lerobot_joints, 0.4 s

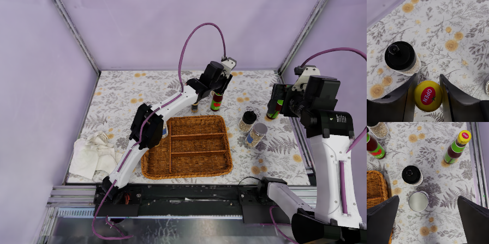R joints -7 58 73 -53 0 -1, 271 -336 304, 80 -8 -59, -10 -99 0, 85. L joints -43 141 129 -16 0 -2, 487 -167 169, 64 -61 -46, -69 -72 0, 30. Camera -121 12 855, 50 2 -86, 1 -100 -2
{"right_j1.pos": -6.7, "right_j2.pos": 57.6, "right_j3.pos": 72.7, "right_j4.pos": -52.5, "right_j5.pos": -0.4, "right_j6.pos": -0.8, "right_grip.pos": 100, "left_j1.pos": -43.3, "left_j2.pos": 140.7, "left_j3.pos": 129.3, "left_j4.pos": -16.3, "left_j5.pos": 0.4, "left_j6.pos": -1.8, "left_grip.pos": 36}

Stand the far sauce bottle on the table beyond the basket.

{"right_j1.pos": -6.7, "right_j2.pos": 57.6, "right_j3.pos": 72.7, "right_j4.pos": -52.5, "right_j5.pos": -0.4, "right_j6.pos": -0.8, "right_grip.pos": 100, "left_j1.pos": -43.2, "left_j2.pos": 139.1, "left_j3.pos": 130.9, "left_j4.pos": -15.9, "left_j5.pos": 0.4, "left_j6.pos": -1.6, "left_grip.pos": 20}
